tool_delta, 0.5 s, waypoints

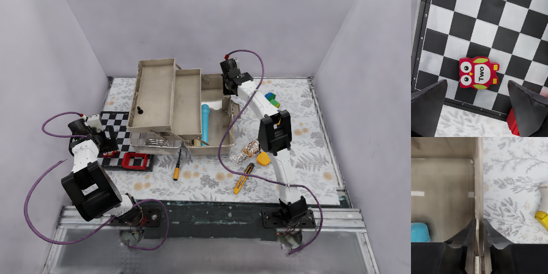R 96 831 757, -1 72 70, 100 0 2, 10. L -457 868 474, -16 80 58, 97 0 26, 83. Camera 947, -2 86 52, 100 2 0

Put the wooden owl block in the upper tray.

R496500503500499500490 L484501530501502499501
